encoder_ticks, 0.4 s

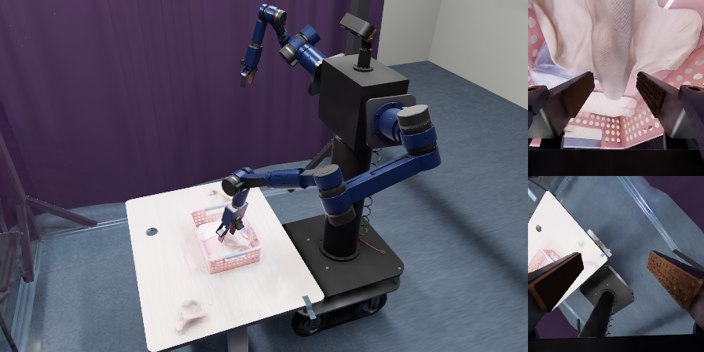R joints 55 -51 -152 -69 -122 -98, 230 -506 411, 27 -1 -96, -64 -75 -17, 75. L joints 15 80 -54 94 -47 1, 498 51 49, 20 -23 -95, 86 51 6, 54. Camera 774 1242 1159, -28 -78 -56, -94 34 0
2676,1466,318,1263,665,927,75,2213,2963,1433,3121,1514,2062,54

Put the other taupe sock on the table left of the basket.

2676,1466,318,1263,665,927,75,2213,2963,1433,3121,1515,2062,52
